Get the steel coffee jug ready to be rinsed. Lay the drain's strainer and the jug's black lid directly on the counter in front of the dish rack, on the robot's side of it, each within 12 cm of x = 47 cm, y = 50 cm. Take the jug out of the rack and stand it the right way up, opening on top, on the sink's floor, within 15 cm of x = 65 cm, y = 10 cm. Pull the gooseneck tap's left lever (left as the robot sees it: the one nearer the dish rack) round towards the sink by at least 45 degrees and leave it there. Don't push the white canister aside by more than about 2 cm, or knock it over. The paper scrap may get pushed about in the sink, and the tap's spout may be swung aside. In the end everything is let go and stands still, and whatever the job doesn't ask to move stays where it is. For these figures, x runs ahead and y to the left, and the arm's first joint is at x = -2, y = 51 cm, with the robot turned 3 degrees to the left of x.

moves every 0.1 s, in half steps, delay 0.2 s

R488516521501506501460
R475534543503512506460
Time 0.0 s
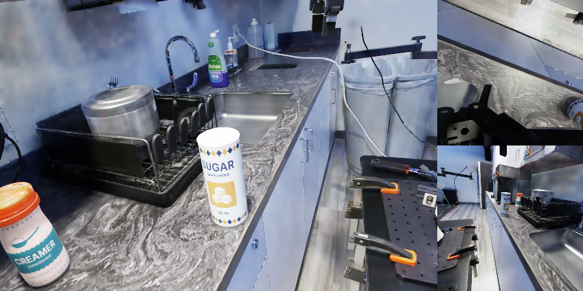C528 R551526402493600499493499400088e657460338

R456562580506522508460
R443586609506530508460
R435602631507534507460
R429612643507536507468
R427616649509538505477
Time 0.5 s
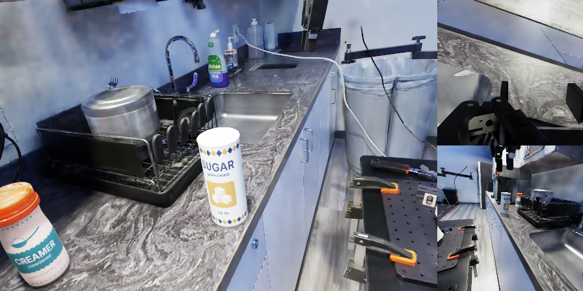C528 R545533411486599502484500401054e652457341

R425616650509540505486
R422614650509540505495
R417610653509540508500
R414610656509540508500
R411612656509540508500
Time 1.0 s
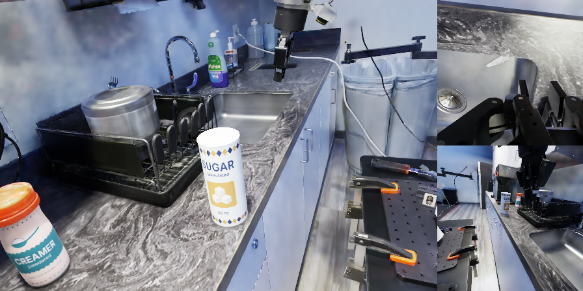C528 R531555437479597512460502408026e625448355

R408614656509538508500
R407614657510536510500
R410616660511534508500
R408618662513532507500
R408624659511528505500
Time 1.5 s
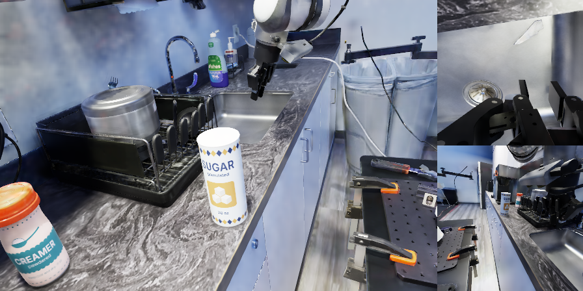C528 R518574461474594521437500422026e593452370

R408628656510526507500
R410632655509524508500
R410634652509522508500
R408638648509518508500
R405640645506516508500
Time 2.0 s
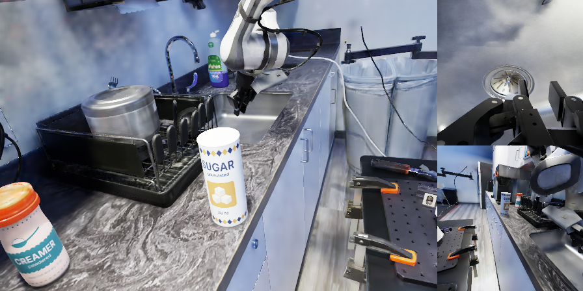C528 R506592483475592529426501433026e569468384

R406638635506514508500
R408636628504510507500
R420616603502508507500
R430594585502504507500
R450558560500502506500
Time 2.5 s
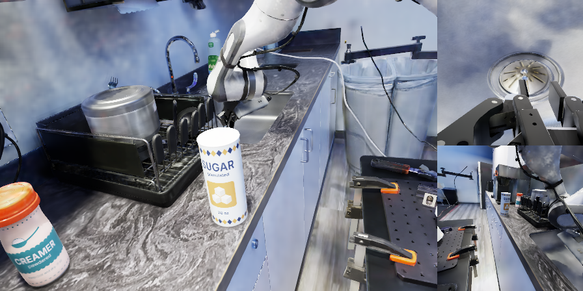C528 R493616503476591534421502439026e556495398

R463530542
R475510529
R482500519
R489500514
R492502511
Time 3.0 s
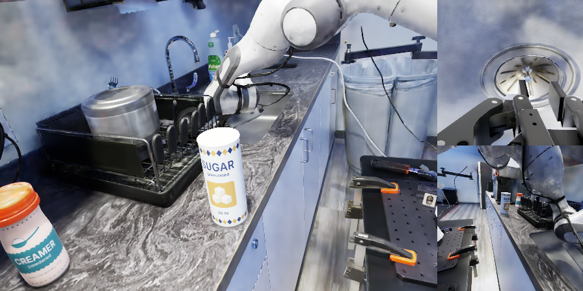C528 R487625511474590536420501440026e553511403

R495504509
R497504506
R500504503
hold
hold
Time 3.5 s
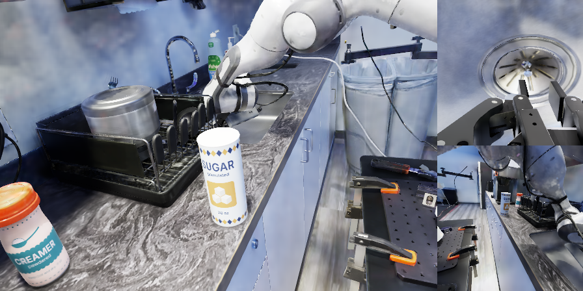C528 R486625512474590535420500440026e554512404

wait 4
R497514506
R493532513
R489548523
R485562530
R482564533
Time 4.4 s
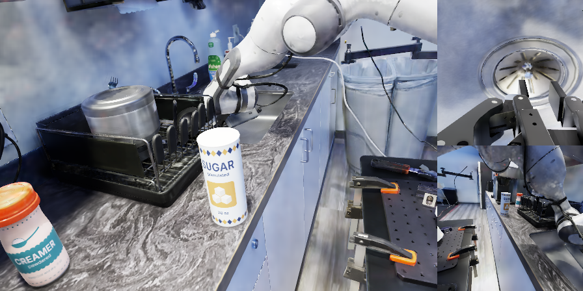C528 R486628513474590534420500440026e554516405

R479562533
R482542527
R483524520
R486510514
R490502510
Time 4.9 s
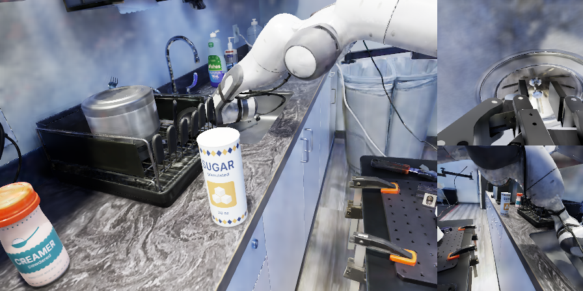C528 R484637516474591534420500441026e555527407

R495500509
R497502506
R499502504
hold
hold
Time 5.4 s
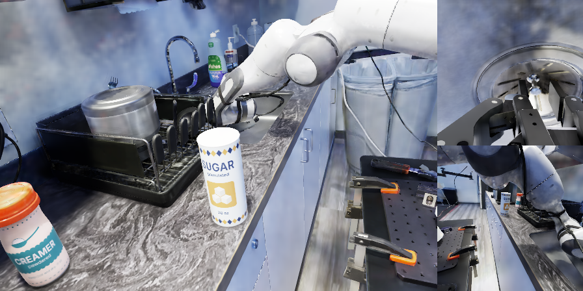C528 R483638518474590534420499440026e555530408

hold
hold
hold
hold
R501500499500500500474
R501500499500500500474
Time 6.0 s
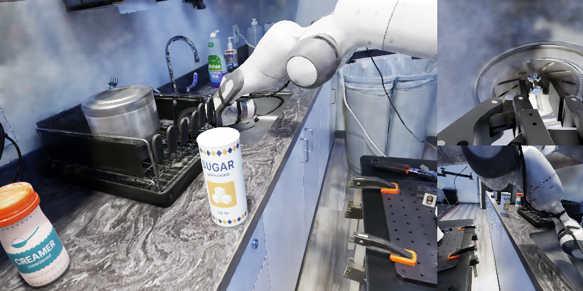C528 R483638518474590535420500440026e555531408

R501500499500500500476
R501500499500500500485
R501500499500500500488
R501500499500500500488
R501476499500500500488
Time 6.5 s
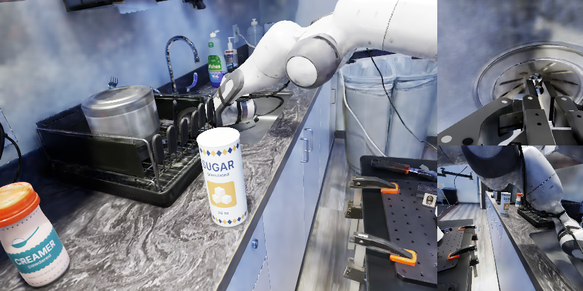C528 R483638518474590535420500440012e555530407

R501452499
R510414481
R518382461499498499490
R533356429496496496490
R547344399494492494490
R563340374493488493490
R574342357493488493490
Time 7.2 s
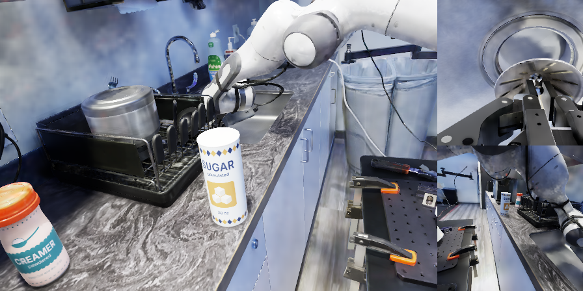C528 R483624517474590535419500441012e555517405

R583352341491486492490
R587362331491484492490
R593382317491480492490
R595396309491478492490
R599420299491476492490
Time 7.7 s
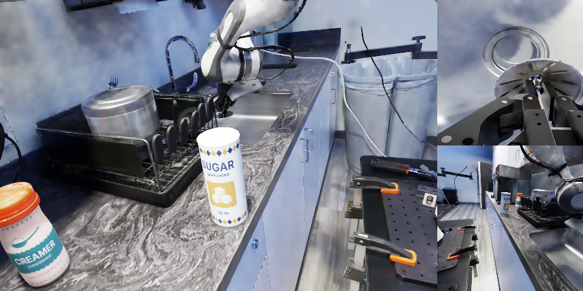C528 R491597499476592531422500437012e559484392

R599436296493476493490
R599454293493474493490
R598464294493474496490
R591470293493474496490
R582472293494472497490
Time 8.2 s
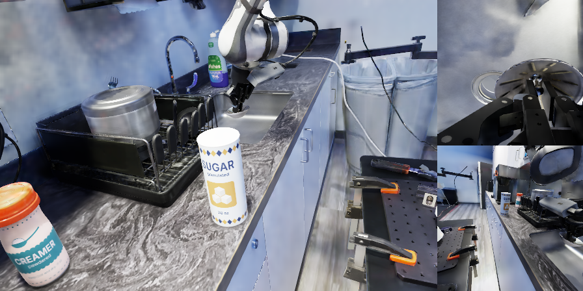C528 R506585469479595523430502429012e575461376

R559474288494464500490
R538474284494456503490
R504476288496444504490
R479478291496434504490
R451482300499426504490
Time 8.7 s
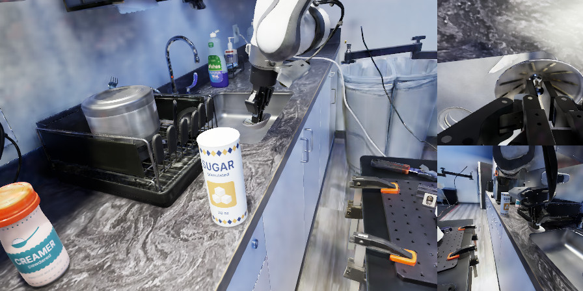C528 R518582432481597514448502415012e596449364

R434486309500416503490
R430500325499416501490
R430510336497418500490
R449536377499436501490
R464560416500454500490
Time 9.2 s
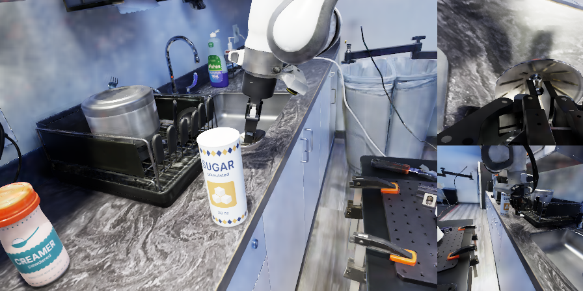C528 R507581402476597504486500401012e603447360

R479572458503470500490
R486574486506482500490
R486552500507488501490
R484532502507490501490
R484512499506490503490
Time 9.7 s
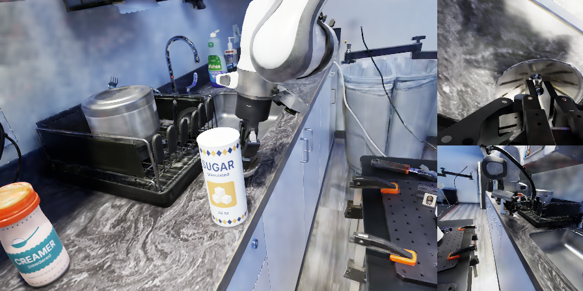C528 R504591388477597496507498400012e594448357

R486504497504492504490
R491504495504492504490
R493502493504492504490
R494502494503494503490
R496502496
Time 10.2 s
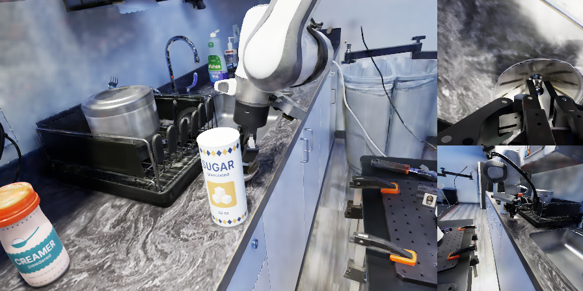C528 R502592389477597497510499400012e590449357

R500502497
hold
hold
R503502500
R503502500
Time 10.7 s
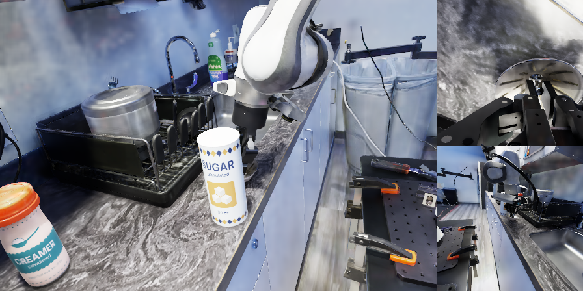C528 R501593388476597497512500401012e589449356

R503502500
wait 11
R503502500500500500527
R503502500500500500527
R503502500500500500527
R496498501501500501518
R496496501500500500510
hold
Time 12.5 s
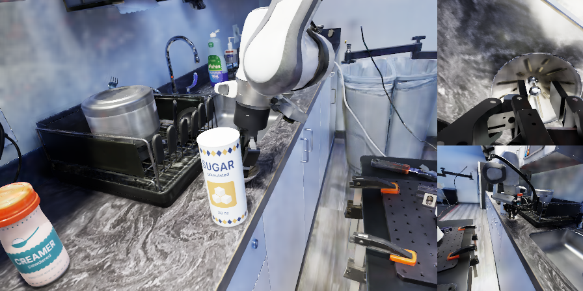C528 R502593388476597498511500401032e589450356

hold
hold
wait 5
R504472499
R510448501
R506400508499500504500
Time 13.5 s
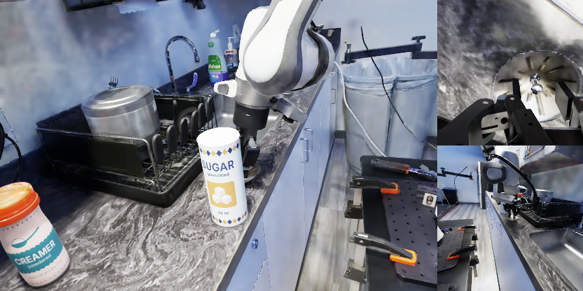C528 R502593388477597498512501401038e592449357

R497356511496500510500
R485322519493498516500
R478304526493496519500
R463304536495496520500
R453312541496494518500
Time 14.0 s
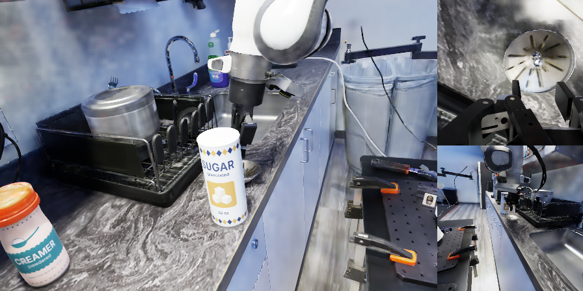C528 R500574391476597497515500401038e605447359

R425342555496494516500
R401368568499492513500
R381412577499490513500
R363448579499490510500
R374480568499490507500
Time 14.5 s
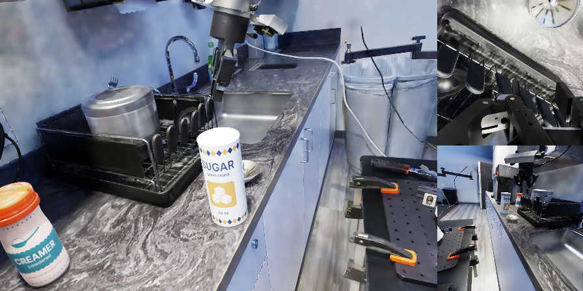C528 R491547400467594494516500401038e614447360

R389496557501492504500
R420500537503494503500
R447494521501494504500
R468486508500496506500
R480480503497496506500
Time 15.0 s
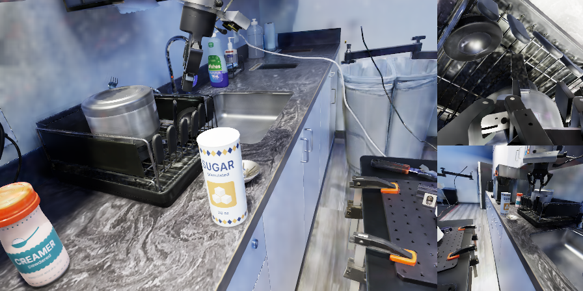C528 R474544410466594494519500402038e597448360

R486478500497496506500
R487478502497496506500
R489484500497496506500
R493490499
R497498497
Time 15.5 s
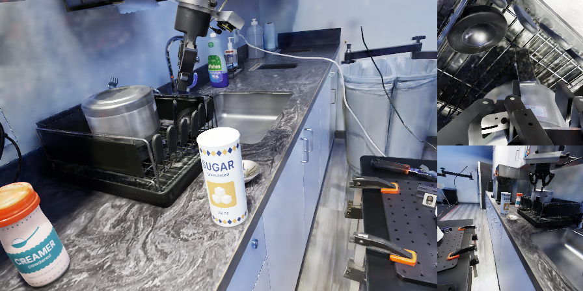C528 R472543411464593493520500402038e594449360

hold
hold
hold
hold
hold
